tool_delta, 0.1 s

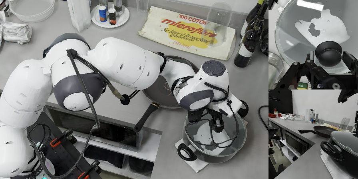R 332 994 558, 26 97 -2, 4 1 100, 63. Camera 1151, 0 81 59, 100 -1 0

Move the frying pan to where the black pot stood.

R514507454499500502499
